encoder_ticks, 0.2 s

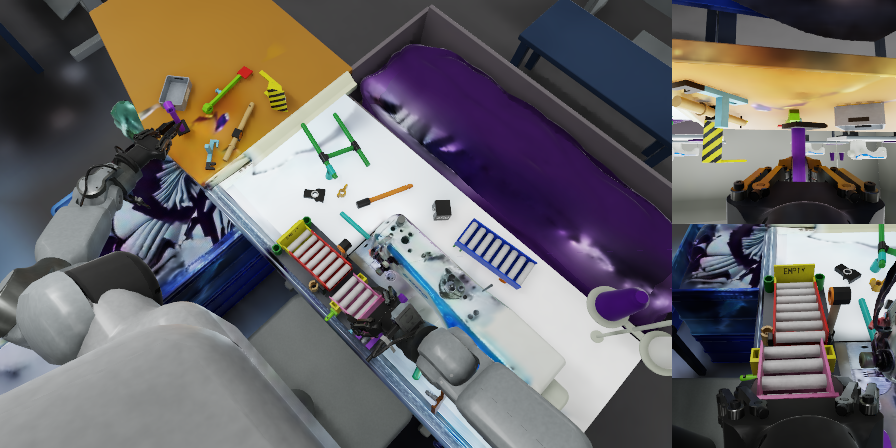R joints 18 50 -95 111 57 -17 -7, 299 58 87, -2 62 -79, 100 4 0, 80. L joints -87 57 115 -59 137 22 -32, 279 731 79, 92 29 -25, -30 95 0, 16. Camera 137 -34 1086, 24 25 -94, 73 -69 0
2248,2615,966,3307,2692,1852,1965,80,1060,2693,3358,1374,3607,2301,1679,16

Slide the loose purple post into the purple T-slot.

2252,2618,970,3297,2695,1855,1957,40,1060,2693,3358,1374,3607,2301,1679,0
